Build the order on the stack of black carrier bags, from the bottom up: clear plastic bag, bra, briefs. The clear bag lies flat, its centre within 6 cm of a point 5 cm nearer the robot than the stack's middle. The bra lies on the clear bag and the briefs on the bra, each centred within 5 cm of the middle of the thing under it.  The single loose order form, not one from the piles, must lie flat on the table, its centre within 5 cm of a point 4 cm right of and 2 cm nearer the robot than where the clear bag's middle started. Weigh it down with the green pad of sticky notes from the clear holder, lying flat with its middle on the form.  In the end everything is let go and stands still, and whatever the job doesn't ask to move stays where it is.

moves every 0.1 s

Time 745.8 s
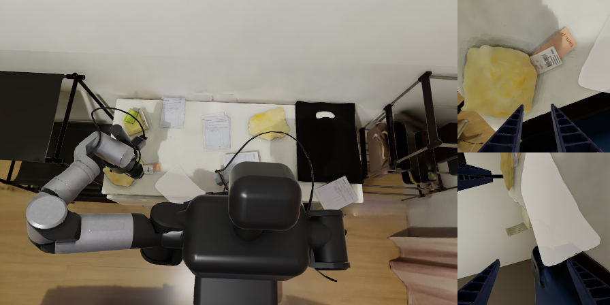C573 R462788285406534502534594499087e586776257 L413783313500600500588500452038e396680262

R485499501500500500478 L493513493500515500500
R497498501500500499478 L494513495500515500500
R503497502500500499466 L496518496500508501500
R502494502500500500476e506498508 L498523497
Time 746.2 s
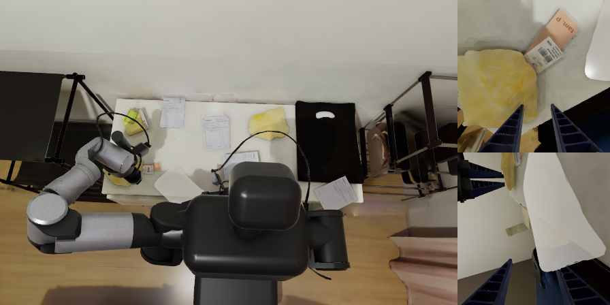C573 R460787286406535501535594499050e583777258 L411789311500600501579501439038e395681262

R502495502500500500466e507498509 L501517498499500500493
R503496502501500500477 L500510498499500499493
R503497502501500500468 L500506498499499499465
R503497502500500500478 L501504497499499500468
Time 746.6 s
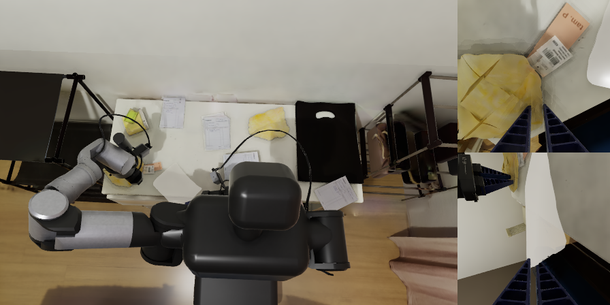C573 R461785286406535501535594499008e584777261 L410792312499600501579501439013e395682264

R502498501500500500492 L502503496499500500482
R502498501500500500495 L502502497499500499491
R508481509e506497516 L503488495499500499491
R514464518e507495527 L504474494499500500491
